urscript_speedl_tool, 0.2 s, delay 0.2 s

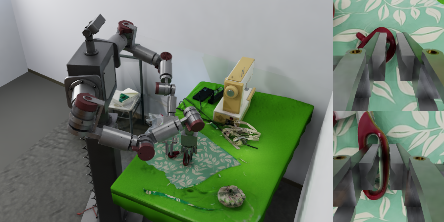R 119 1253 1398, 3 98 22, 99 0 -15, 11. L 14 1255 1432, -6 74 -66, -100 1 10, 11. Camera 1284, 0 56 83, 100 0 0

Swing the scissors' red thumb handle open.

speedl(in_tool([0.002, 0.006, 0.002, 0.00, 0.00, 0.00]), a=5) # right
rq_move(173) # right
speedl(in_tool([0.000, 0.000, 0.000, 0.00, 0.00, 0.00]), a=5) # left
rq_move(189) # left
